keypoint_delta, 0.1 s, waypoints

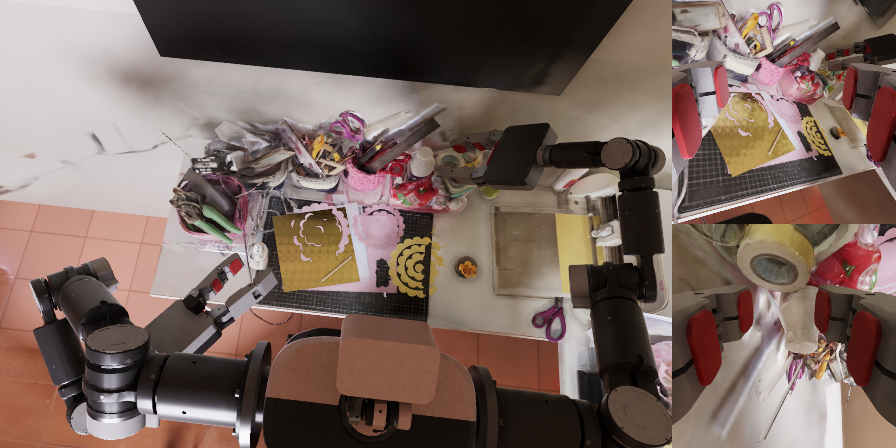R 298 1114 564, -53 77 36, -48 7 -87, 62. L -167 1066 271, 64 24 73, 71 -55 -44, 106. Camera 1296, 1 94 33, 100 -1 0

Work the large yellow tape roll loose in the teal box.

R507511508501491524471485484 L498500502497503502503497498
